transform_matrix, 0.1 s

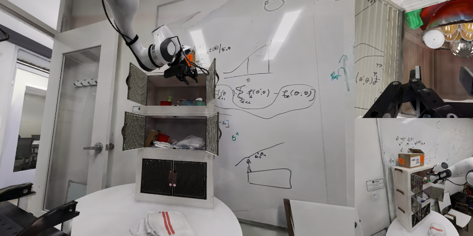R 804 -161 717, 85 -21 -48, 23 97 -1, 56. Camera 4 -448 415, 90 43 10, 43 -90 3
matrix: -0.472 0.230 0.851 0.804 0.103 0.973 -0.206 -0.161 -0.875 -0.010 -0.483 0.717; gripper: 0.056

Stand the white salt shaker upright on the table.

matrix: -0.268 0.228 0.936 0.861 0.006 0.972 -0.235 -0.167 -0.963 -0.057 -0.262 0.671
